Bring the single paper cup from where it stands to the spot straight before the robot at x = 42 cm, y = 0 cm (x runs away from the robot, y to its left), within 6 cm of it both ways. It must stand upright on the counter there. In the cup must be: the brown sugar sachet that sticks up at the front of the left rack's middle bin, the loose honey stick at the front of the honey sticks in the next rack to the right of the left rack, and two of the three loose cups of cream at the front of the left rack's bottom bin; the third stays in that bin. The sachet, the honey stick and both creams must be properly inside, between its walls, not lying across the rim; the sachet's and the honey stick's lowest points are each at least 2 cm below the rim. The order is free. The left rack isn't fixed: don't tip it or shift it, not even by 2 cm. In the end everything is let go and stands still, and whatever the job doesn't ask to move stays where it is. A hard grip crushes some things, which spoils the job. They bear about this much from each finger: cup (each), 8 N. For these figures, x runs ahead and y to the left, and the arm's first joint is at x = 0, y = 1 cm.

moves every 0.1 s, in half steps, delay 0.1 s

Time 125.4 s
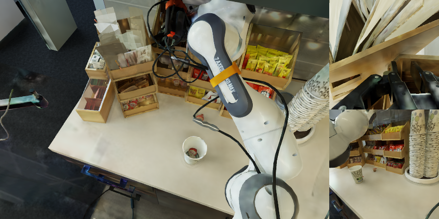C559 R484639404429563531511467594026e543632269

R506468506473516498500
R505470504469518499500
R505470506469518499500
R506468506469518499518
R508468507469520499518
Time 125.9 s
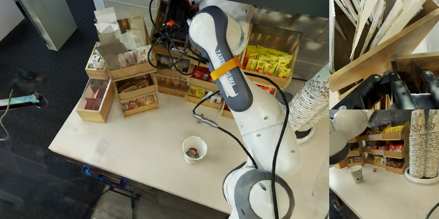C559 R484637405428564529522481596027e541630271

R508470507469520499515
R506474502469518499506
R501478498469518499500
R501480498467518498500
R499480497467518498500
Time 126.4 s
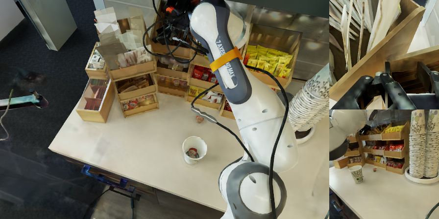C559 R485635406428564527533498594044e537627273

R501482498467518498500
R501482498469518499500
R501482498469518499500
R501484496471518499500
R501484496471516497500
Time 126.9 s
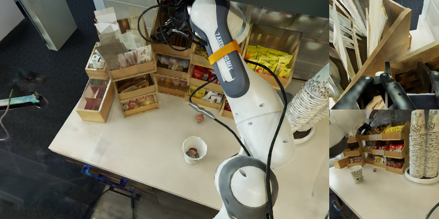C559 R485634407428565524543514589044e534625275

R501486496478510495500
R502488494485506493500
R500488494490504493500
R500488494492502493500
R500488494492502493500
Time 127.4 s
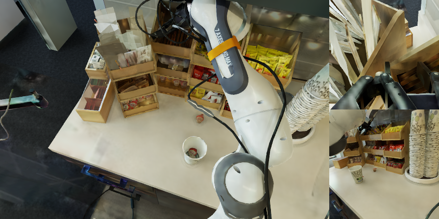C559 R485633407428566523547522585044e532623277

R500488494494500492500
R500488494494500492500
R497488495495500494500
R497490495
R499496497
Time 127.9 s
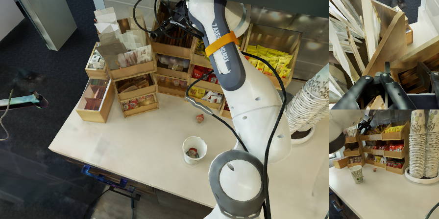C559 R485632407431569522549523584044e530621277

hold
R500506500
R498506499
R496502499
R496500499
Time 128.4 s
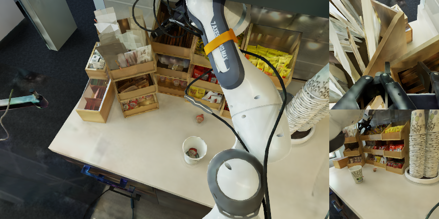C559 R486632407432570521550523584044e530621278

R496500499
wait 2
R503502497510494501500
R511502493516490501500
R523502488528482498500
R532502485537480497500
R538504485543478497500
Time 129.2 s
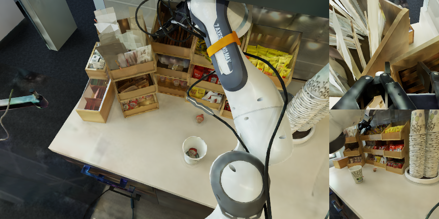C559 R487632405430568521544519588044e532622276

R539506483547478496500
R537506476549480492500
R534506471550482493500
R530502459552484489500
R529500448552488489500
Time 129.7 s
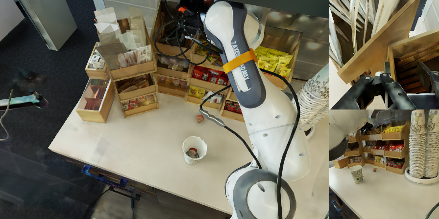C559 R494633401428564528533496594044e542626268

R527500439552490487500
R527500435554490488500
R521506421552496489532
R513510412549502490532
R502508427539504495528e551534378
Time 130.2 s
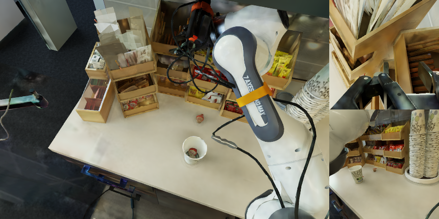C559 R501634392430559540526469591052e553633251

R484514424527516500519e540516372
R472522422516526503510
R471524439508524500500
R466534433501530503500
R467536431499536504500
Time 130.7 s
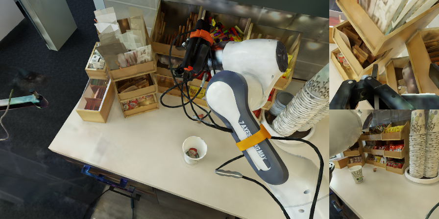C559 R499637379433553552535460585076e560636231

R465542424496544505500e493444382
R465548416494546505500e482422377
R463552415491548503500
R462554421489548503500
R456554432489548503500
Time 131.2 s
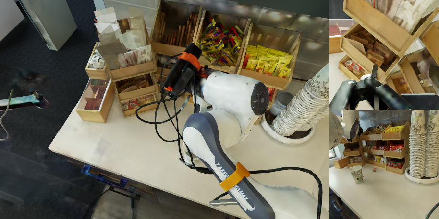C559 R492643367443550565557467575076e559631214

R451552443489548503500
R445550456489548503500e353256480
R440550465487548502500e288216507
R434554475485548500500
R432576483479550493500
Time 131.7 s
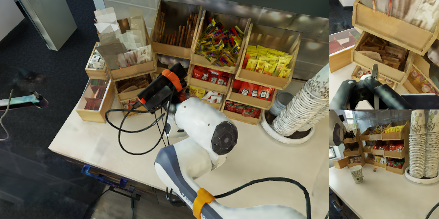C559 R482643358455545577578479559076e545605205

R430610491473550487500
R432626498472548489500
R455608505480538492500
R465574512489530496500
R474540515496522501500
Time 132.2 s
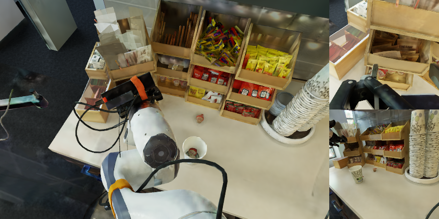C559 R468653356476556579591484539076e505573210

R476514516499518502500
R475504513501514503500
R481498513504510501500
R485494516504506501500e483496522
R490494520504504499500e496498526
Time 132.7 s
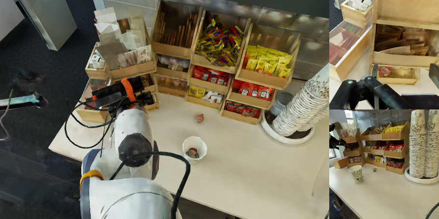C559 R463658357483559579595487530076e491570216

R487492523505500497500
R482492526508498496500
R483492526508496496500
R491494522506498494500
R494492519506498494500
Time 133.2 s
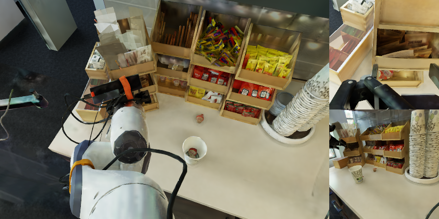C559 R461659359483559579595489528076e491570219

R495490515506498494500e499500516
R495490511508498496500e502500513
R493488508508496496500
R495488509508496496500
R498492508506496495500
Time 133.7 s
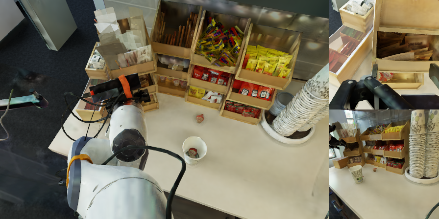C559 R461658360484558580595488528076e491570221

R498494506
R497498503
hold
hold
hold
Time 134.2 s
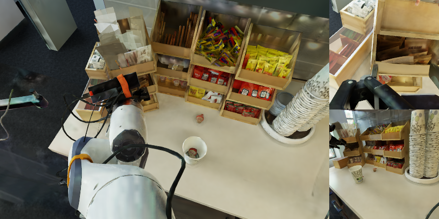C559 R460658361484557581595486529076e491570222

hold
hold
R497506510
R495512522
R494520534
R492524539
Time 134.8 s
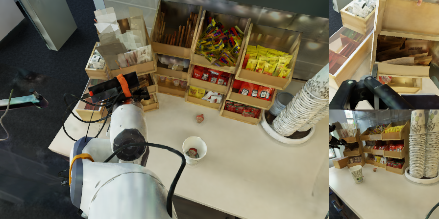C559 R460658362483557581594485530076e491570224

R492524539
R491520535
R493516529
R494512525499506502500
R495510522499506504500e495504530
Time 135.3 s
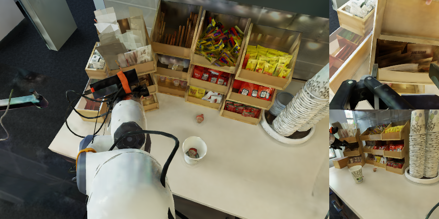C559 R459662368483557581594484530076e488570231

R495510522499504504500e499504529
R494510519
R497510516
R501506511
R500504506
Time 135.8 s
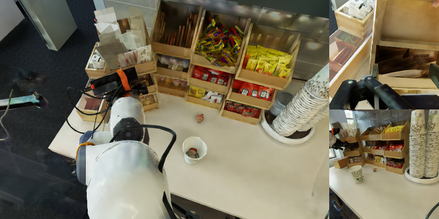C559 R458663371484557581594485529076e487571236

hold
hold
hold
hold
hold
R499506502
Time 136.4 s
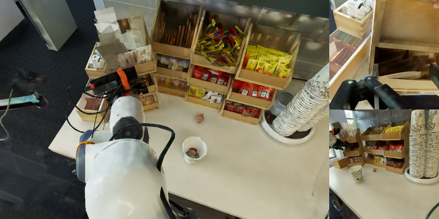C559 R458663372484557581594485529076e486571237

R499510504
R498514506
R500518508
R499518510
R497516510
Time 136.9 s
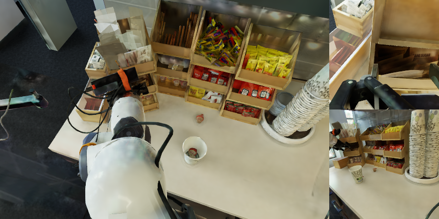C559 R459665372484557581594485529076e485571238

R495514511
R496508507
R497506503
R497504501
R500504500
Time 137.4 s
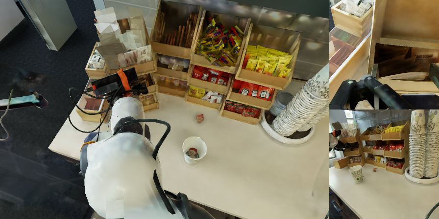C559 R458667374484556581594484529076e484572241

R501506498
R499506497
R499506496
R499504496
R499504496499504504500
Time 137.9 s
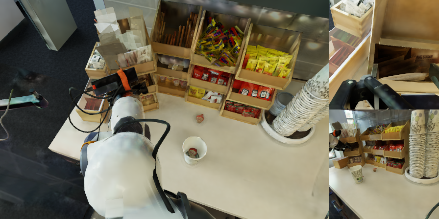C559 R458667374484556581594484530076e484572241

R501504496
R503506497
R501504496499504504500
R501504496498504506500
R501504496
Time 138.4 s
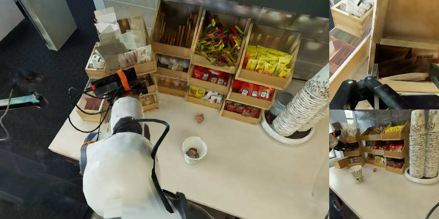C559 R458667374484556581594484529076e484572241

R501504496
R501504498
R501504498
R501504498
hold
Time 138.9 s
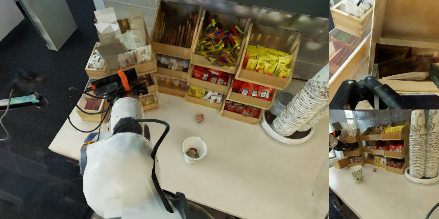C559 R458667374484556581595485529076e484572241

hold
hold
R501502498498500499469
R500502500498500499469
R503504499499498497472
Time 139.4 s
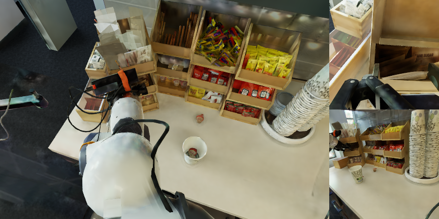C559 R458667374484556581595487527069e484572241

R504504501499498497479
R504504501499498497480
R504504501499498497480
R504502501
R502502501
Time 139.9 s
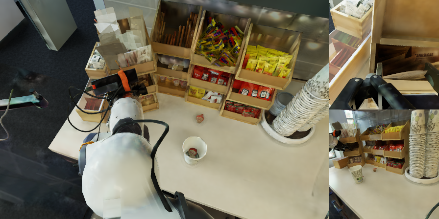C559 R458667374484556581595487527065e484572241

R504502501
R504502501
R504502501
R502504501
hold
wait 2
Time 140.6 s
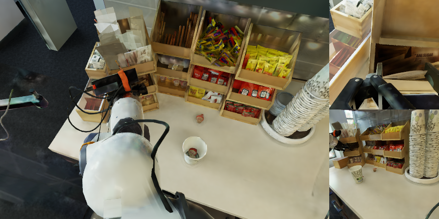C559 R458667374484556581595486528065e484572241

hold
hold
hold
hold
R501492498
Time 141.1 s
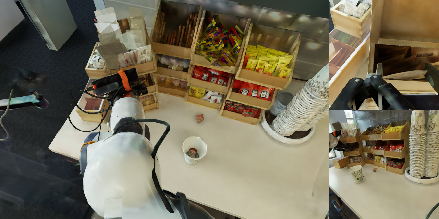C559 R458667374484556581595486528065e484572241

R499482497
R501460498
R499442497502496494490
R502430486505490489490
R502422473508486488490
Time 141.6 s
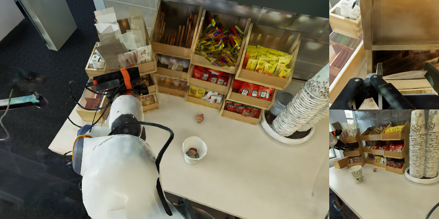C559 R459665373486559580597492523065e486571238

R516436448508486488490
R528452429506486487490
R534470425504488487490
R548488421502490488490
R557496424502492488490
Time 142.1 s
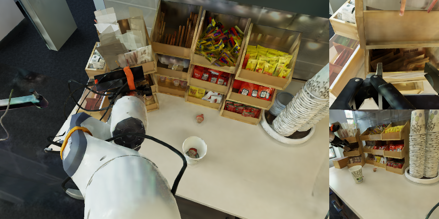C559 R463658366486559580597494522064e493570227

R567500427500492487490
R549498442502490488490
R553496445502492488490
R555498444499492489490
R565502439499494489490
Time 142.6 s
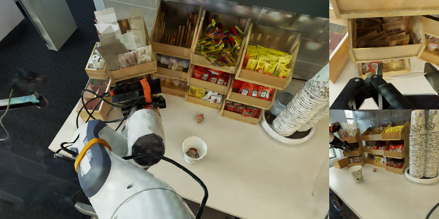C559 R475661356487561578598497519064e500571216

R553498451500492487490
R556498448502492488490
R558500447500494487490
R567504439500494487490
R553500451502494486490
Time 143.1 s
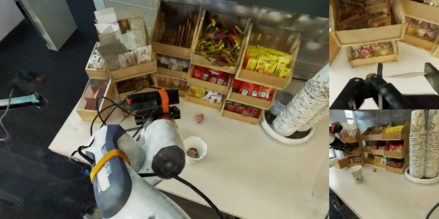C559 R486663347488564576599500515064e501573205

R555500450502494486490
R558500447500494487490
R568504442498494487490
R556500455500492485490
R559500453500492485490
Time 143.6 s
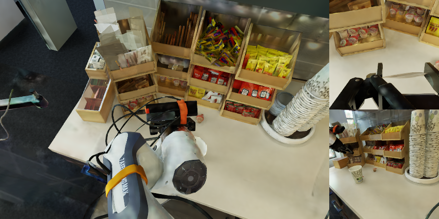C559 R498666338490567573599503510064e497575194

R559502451500492485490e449512449
R567504447500492485490e440512450
R557500457500492485490
R549498463500492485490
R541498469502492486490
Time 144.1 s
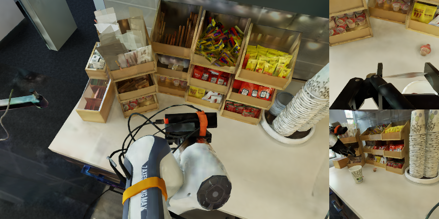C559 R509669330491570571600505507064e490577187

R536500473502492486490
R532500477503490484490
R527498479501490484490
R524498482501488484490
R519496487503488484490
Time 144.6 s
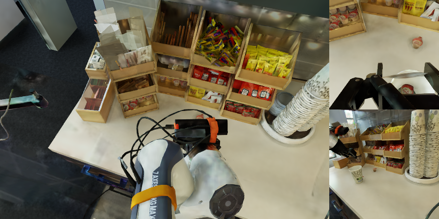C559 R515670325492570571600507504064e485577184

R518496489503488482490
R518496489503488482490e478502495
R521496488501488484490e476502497
R521496488501488484490
R515494492503488484490
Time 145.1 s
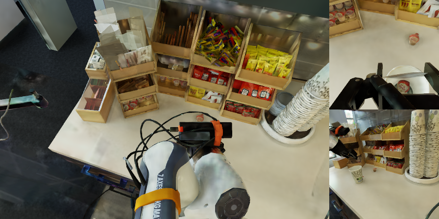C559 R517670323492571570600508503064e483578183

R511492497503486482490
R506492500503486482490
R506492500503486482490
R506492500503486482490
R506492500503486482490
R506492500503488484490
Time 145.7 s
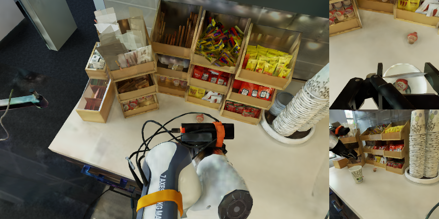C559 R518670322493571570600507504064e482578183

R504494499502490486490
R502496501501492490490
R502500501502494492490
hold
hold
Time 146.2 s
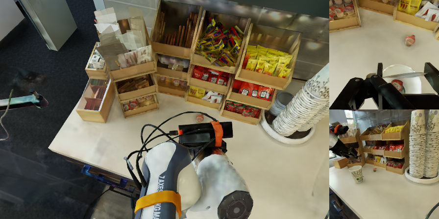C559 R519669322494571570600500509064e481578182

hold
hold
hold
hold
hold
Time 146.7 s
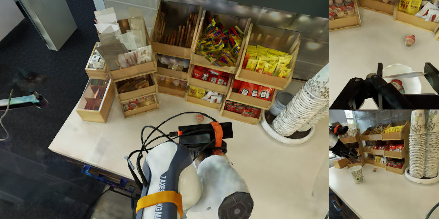C559 R519670322494571570600500509064e481578182

hold
hold
hold
hold
hold
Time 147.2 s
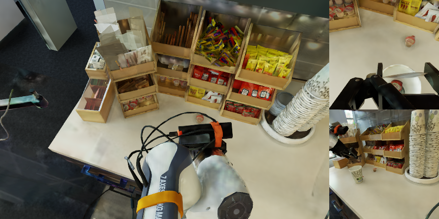C559 R519670322494570571600500509064e483578182

hold
R497516501
R497534503
R497550503
R496558505
R498554506
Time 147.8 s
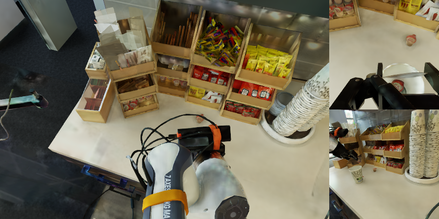C559 R518673322494569572600500508064e488578183

R500544506e558490543
R502534507e545492537
R506520508
R508512513
R510508514
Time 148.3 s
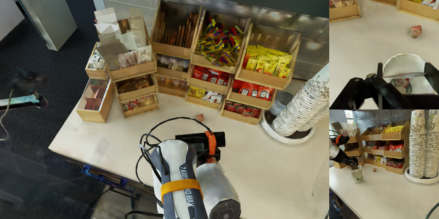C559 R517682321494570571600501508064e499578188

R508510513
R508512513
R508508513
R506500514e520500517
R506492514e505498510
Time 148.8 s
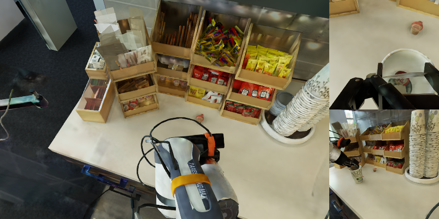C559 R517686322494571570600500508064e506579191

R509490511
R511490512
R510490514
R509492511
R506496508
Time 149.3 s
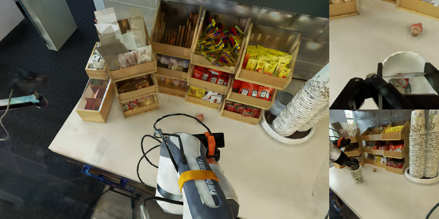C559 R518685322494571571600500508064e508579192

R501500504
hold
R496502501
R496500501
R496500501
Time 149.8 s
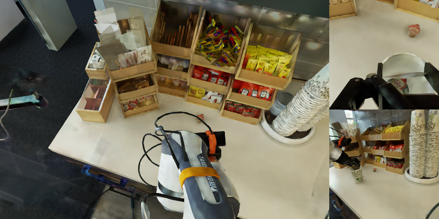C559 R519684323495571570600499508064e507578193

hold
hold
hold
hold
R500498500500500500514e487496500
R500498500500500500507e487496500
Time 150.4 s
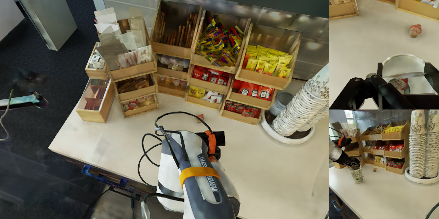C559 R518685323494571571600500509064e507578193

R502498501500500500507
hold
hold
hold
hold
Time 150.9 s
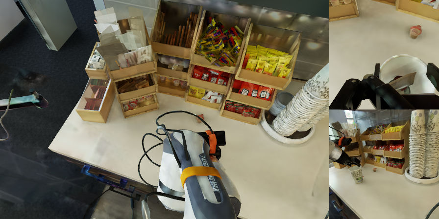C559 R518684323494570571600500509071e506578193

hold
hold
hold
hold
R499480497496500501500
R499462496492500500500
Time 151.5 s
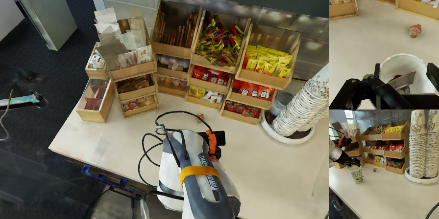C559 R518684323494571571600500509071e503577193

R503420490480502498500e267480474
R502398480465502498500e248500470
R503404471461504496500e284514473
R506406468464508495500e328524474
R511428470476510495500
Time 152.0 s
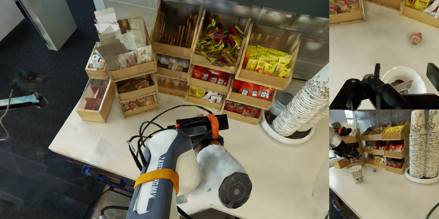C559 R517671325491577563599501513071e476575191

R508456480489510496500
R502480486496506499500
R500490492
R502492494
R502492494
